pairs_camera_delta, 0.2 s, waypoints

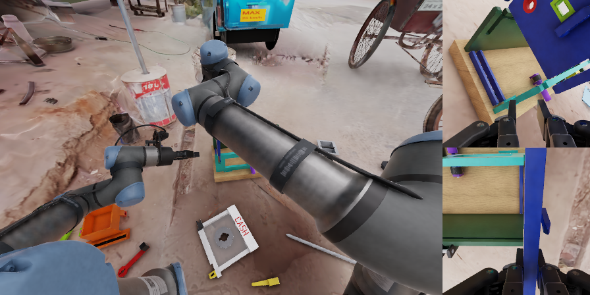R -22 -117 684, -1 45 89, -99 10 -6, 14. L -117 34 689, 75 0 66, 66 -16 -74, 24. Camera 750, -3 -66 -75

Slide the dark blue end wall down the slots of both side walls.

R: position x=-1 y=+5 z=+6 rotation rx=+0.3 ry=+0.3 rz=-0.7 grip=-14 | L: position x=-1 y=-1 z=-1 rotation rx=+0.1 ry=+0.0 rz=-0.1
